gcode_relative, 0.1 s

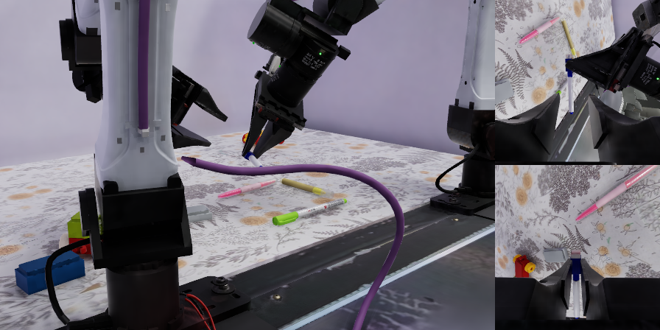R 220 -2 92, 62 14 -77, -42 -77 -48, 12. L 215 83 137, 25 -88 -39, -29 -46 84, 36. Camera -381 498 258, 75 -62 -24, -63 -77 0

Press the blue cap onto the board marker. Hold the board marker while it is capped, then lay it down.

T1 G91 G1 X4.6 Y7.5 Z-4.5 A-4.7 B1.2 C4.3 S0.0
T2 G91 G1 X-1.3 Y9.4 Z-2.5 A0.1 B0.3 C1.2 S44.5
